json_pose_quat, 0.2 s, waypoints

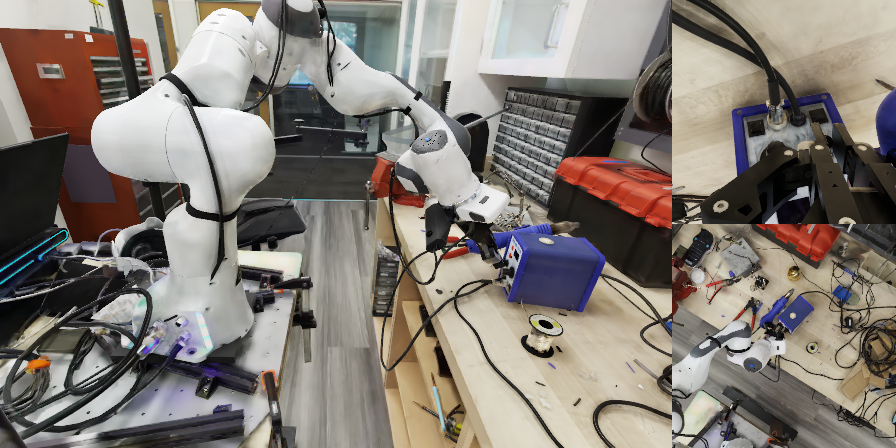R 600 155 67, 60 6 -80, 21 95 22, 13. Camera 209 -479 465, 2 90 -44, 100 -1 3
{"arm": {"position": [0.600, 0.155, 0.067], "rotation": [0.307, 0.137, 0.939, 0.075], "gripper": 0.013}}

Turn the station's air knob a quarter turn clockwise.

{"arm": {"gripper": 0.000}}
